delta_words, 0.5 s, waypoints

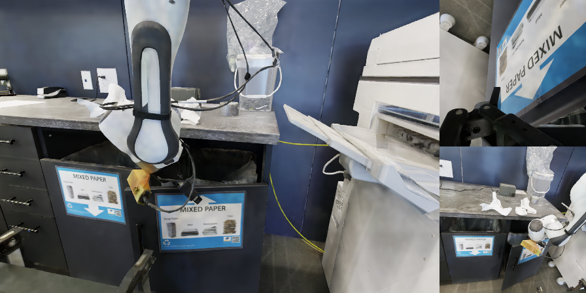R -76 360 601, 51 80 32, -51 -2 86, 88. Camera 162, 1 31 95, 100 -2 0

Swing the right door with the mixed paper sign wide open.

R right 8 up 5 near 81 tipnear 8 ccw 3 tipleft 6
